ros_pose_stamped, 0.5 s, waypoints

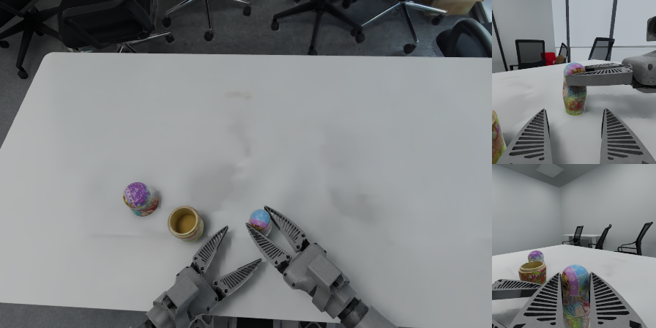R 406 -9 88, 71 69 -11, 70 -72 -1, 49. L 356 36 35, 72 -65 -26, -67 -74 0, 99. Camera 228 -6 745, 44 4 -90, 3 -100 -3
right_pose: {position: {x: 0.4062, y: -0.0094, z: 0.0883}, orientation: {x: -0.690, y: -0.278, z: -0.619, w: 0.254}}
right_gripper: {position: 0.0489}
left_pose: {position: {x: 0.3560, y: 0.0361, z: 0.0353}, orientation: {x: 0.742, y: -0.285, z: 0.566, w: 0.218}}
left_gripper: {position: 0.0987}

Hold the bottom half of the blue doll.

right_gripper: {position: 0.0416}
left_pose: {position: {x: 0.3878, y: 0.0064, z: 0.0313}, orientation: {x: 0.740, y: -0.285, z: 0.569, w: 0.219}}
left_gripper: {position: 0.0921}
